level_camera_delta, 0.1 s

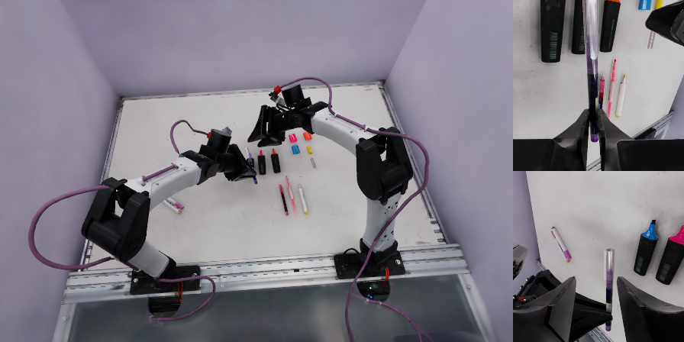R -15 747 530, -76 62 20, 65 75 13, 45. L -33 789 433, 51 74 43, 75 -63 20, 9. Camera 889, -2 87 48, 100 2 0

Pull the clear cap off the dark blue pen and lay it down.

R496518500498501497501 L504487506504502498491
